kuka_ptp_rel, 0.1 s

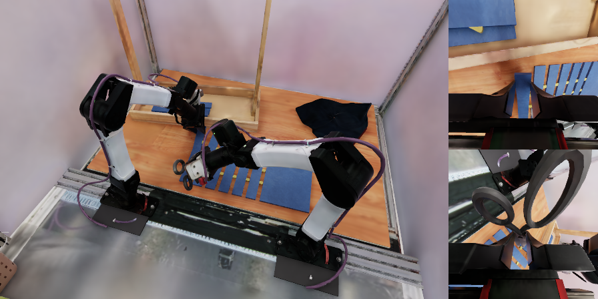R joints 65 89 52 -1 -38 -80, 115 111 131, -29 83 -48, 43 56 71, 26. L joints -15 97 58 -19 7 -22, 357 171 45, 47 -26 -84, 1 -95 30, 35. Camera -325 -133 810, 61 18 -77, 28 -96 0

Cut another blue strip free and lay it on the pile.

R: PTP_REL {A1 -0.29, A2 0.31, A3 0.59, A4 -0.44, A5 -0.21, A6 -0.25}
R: GRIP(0.0)
L: GRIP(19.5)
